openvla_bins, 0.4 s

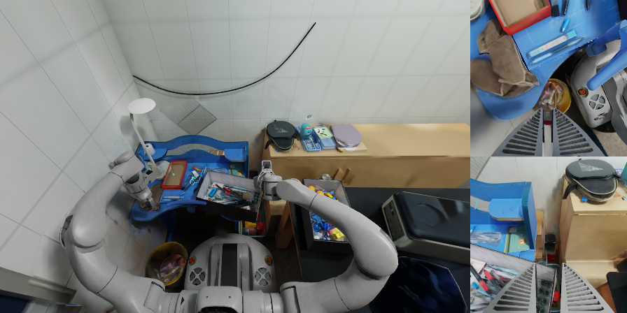R 139 116 1035, 2 2 100, 100 0 -2, 38. L -439 263 1024, 2 70 72, 90 30 -32, 13. Camera 1041, -2 -69 -73

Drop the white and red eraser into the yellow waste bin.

128 128 128 128 128 128 85 116 159 109 114 122 132 14
